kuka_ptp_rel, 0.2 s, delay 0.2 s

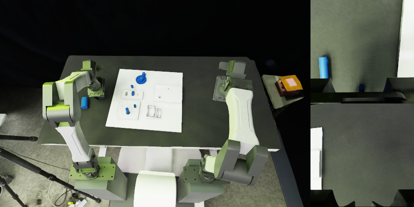R joints -11 73 65 -48 -1 -1, 290 -305 168, 56 -10 -83, -18 -98 0, 29. L joints 5 108 70 -30 1 2, 381 285 18, 37 2 -93, 5 -100 0, 26. Camera -172 -42 878, 52 3 -85, 3 -100 -1

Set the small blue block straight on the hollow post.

R: GRIP(28.9)
L: PTP_REL {A1 0.07, A2 -0.05, A3 -0.22, A4 0.08, A5 0.02, A6 0.04}
